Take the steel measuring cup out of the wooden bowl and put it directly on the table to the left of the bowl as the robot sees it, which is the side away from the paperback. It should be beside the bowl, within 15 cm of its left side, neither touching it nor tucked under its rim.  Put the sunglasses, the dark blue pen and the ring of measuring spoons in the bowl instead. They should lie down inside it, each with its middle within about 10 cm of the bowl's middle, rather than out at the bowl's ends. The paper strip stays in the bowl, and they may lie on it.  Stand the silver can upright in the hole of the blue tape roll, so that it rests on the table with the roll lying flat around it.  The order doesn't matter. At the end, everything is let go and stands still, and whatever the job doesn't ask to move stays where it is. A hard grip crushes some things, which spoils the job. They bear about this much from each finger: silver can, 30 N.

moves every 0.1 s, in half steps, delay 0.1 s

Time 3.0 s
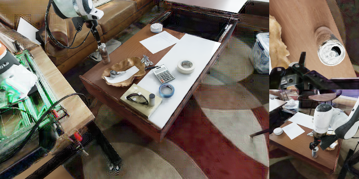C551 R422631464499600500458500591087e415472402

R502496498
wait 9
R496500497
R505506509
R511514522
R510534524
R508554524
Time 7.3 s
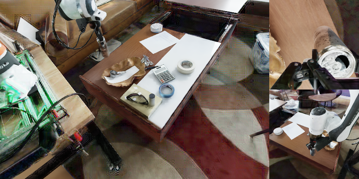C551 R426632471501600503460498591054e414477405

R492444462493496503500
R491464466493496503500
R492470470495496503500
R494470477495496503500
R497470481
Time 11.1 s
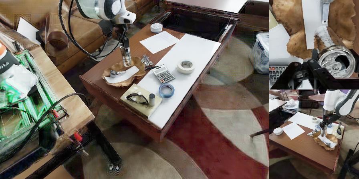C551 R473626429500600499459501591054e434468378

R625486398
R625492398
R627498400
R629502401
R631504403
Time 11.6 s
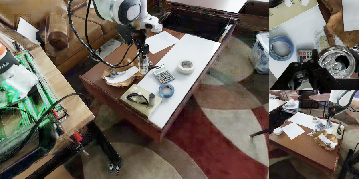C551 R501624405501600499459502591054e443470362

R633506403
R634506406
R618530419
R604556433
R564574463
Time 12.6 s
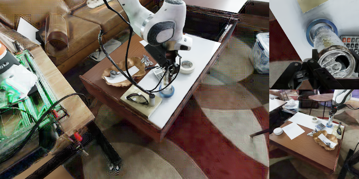C551 R529636384500600500458500591054e453489350

R506494503
hold
hold
R494502497
R496502497
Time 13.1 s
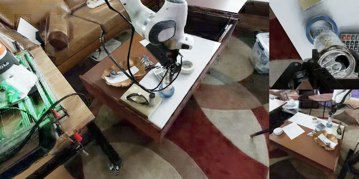C551 R530636384500600500458500591054e453490350

hold
hold
hold
hold
hold
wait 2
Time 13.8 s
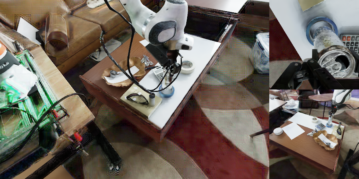C551 R530636384499600500458500591054e453490350

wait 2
R504508501
R508516499
R508524499
R510530500
R508532499
R510534500
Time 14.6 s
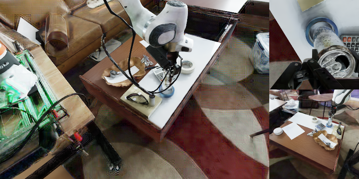C551 R530639384499600500458499591054e454493349

R508532499
R508530499
R508526499
R508524499
R508522499
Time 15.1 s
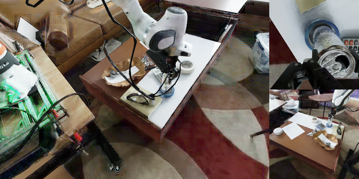C551 R529644384497600501459498591054e454497349

R508522499
R508518499499498494500
R510512500499498494500
R510508500499498494500
R512506498497498493500
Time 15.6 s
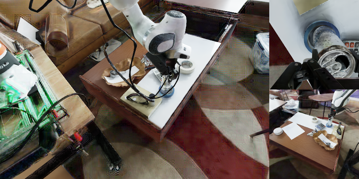C551 R528647384497600501458498591054e455499350

R512504498497498493500
R512504498497498493500
R508504499
R506504501
hold
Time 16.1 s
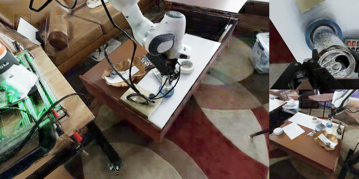C551 R529647384499600501458499591054e455499350

hold
hold
hold
hold
R498500498500502500523
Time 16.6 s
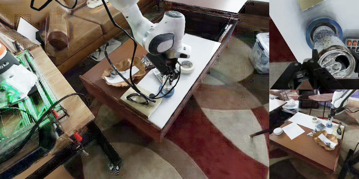C551 R530647384500600500457500590054e455499351

R498500498500502500523
R498500498500502500521
R498498500500502500511
hold
hold
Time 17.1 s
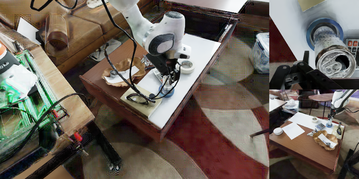C551 R530647384500600500457500590078e455499351

hold
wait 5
R498478502
R498458502
R498436502
R494420499
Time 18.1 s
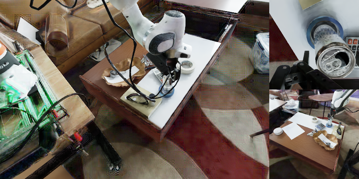C551 R531645384501600500458501591078e454497351

R475398502
R459384504499500506500
R406406520501502508500
R361434535501502508500
R324466549501502508500
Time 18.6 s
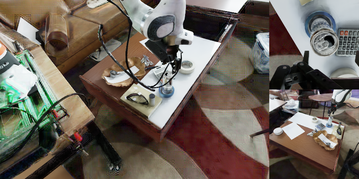C551 R526630388502600500458501591078e451484353

R311488556
R311496558
R318496551
R327492548
R331490546
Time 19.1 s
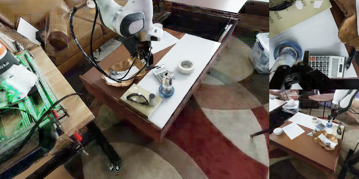C551 R493632402499600502458498591078e444473363

R339498548494498497490
R342508550494498497490
R352528556496500497493
R359546559
R380560556
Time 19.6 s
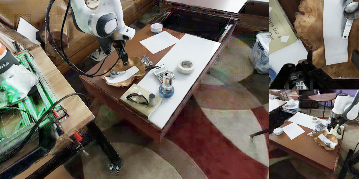C551 R465636413499600501458499591067e435471379

R395572552
R425568541
R446558532
R479540519
R502524510
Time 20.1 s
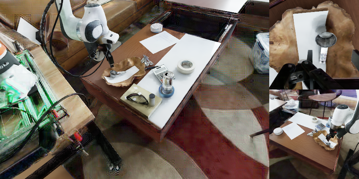C551 R444646422499600500458499591067e427478395

R516514504
R518508503
R514508502
R508508503
R502508502
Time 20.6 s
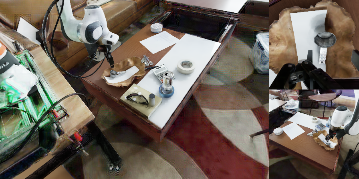C551 R445647423500600501459499591067e426480397

R500506502
hold
hold
hold
R501496496
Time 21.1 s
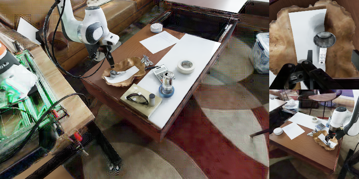C551 R445648424500600500459500591067e426481398

R501496496
R500496498
hold
hold
hold
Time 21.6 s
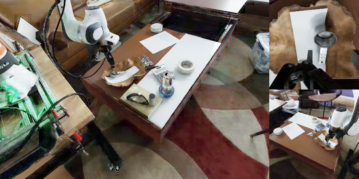C551 R445648423500600500458500591067e426482398

R496518497
R497538495
R497566493
R498592498
R502592502
R503594505
R505592507
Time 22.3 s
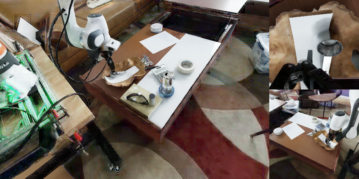C551 R444659421499600499458501591067e427490400

R507568509
R507546509
R505526509
R505514509
R501508504
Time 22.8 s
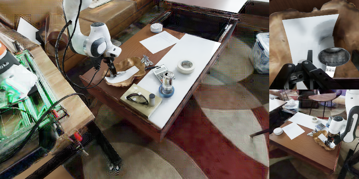C551 R445667422500600500458500591067e428499402

R500504502
R498502500500502500460
R498500498500502500460
R498500498500502500460
R498498498500502500460
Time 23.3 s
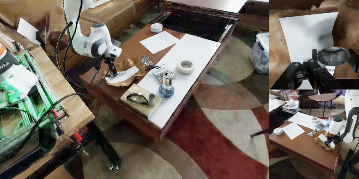C551 R445668423500600500458500591053e428500402

R498498498500502500460
R498498498500502500460
R498498498500502500460
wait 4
R496482499
R496464499
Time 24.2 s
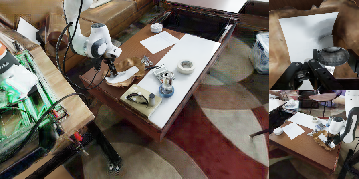C551 R445668423500600500459500591052e428499402

R498436500
R500412500
R500396500
R498390498
R495414493
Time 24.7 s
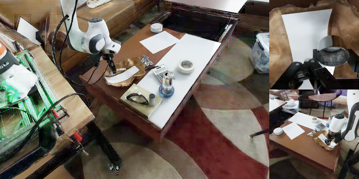C551 R446658424501600502459499591052e427492401

R492440489495498503490
R492464489493498505490
R494480489495498505490
R495486493495498503490
R497486495
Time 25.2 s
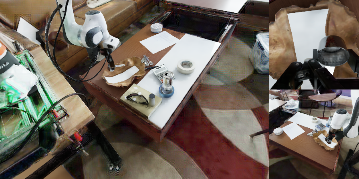C551 R445652423501600501459499591052e426485399

R498486498
R498488500
R498492502
R498496502
hold
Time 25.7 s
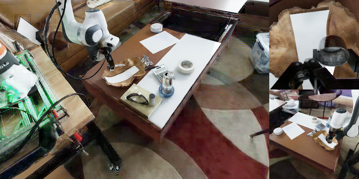C551 R445650422500600499459501591052e426483399

hold
hold
hold
hold
hold
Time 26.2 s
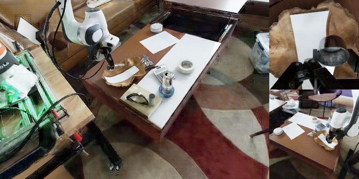C551 R445650422500600500459500591052e426483399

hold
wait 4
R495502519
R488502539
R478500574
R472500601
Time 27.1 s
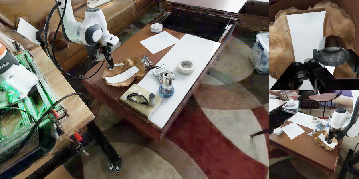C551 R443650426499600501457499590052e424483400

R464500630
R455500649498506498490
R456530641498508498490
R462564628498508498490
R479598582498508498490
